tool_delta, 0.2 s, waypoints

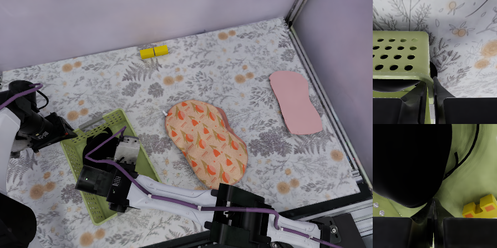R -218 752 98, -27 85 46, 94 34 -8, 0. L -357 701 220, 2 100 -2, -50 3 87, 6. Camera 772, 0 94 34, 100 0 0

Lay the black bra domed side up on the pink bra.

R523492509503506501500 L500503500499500499494
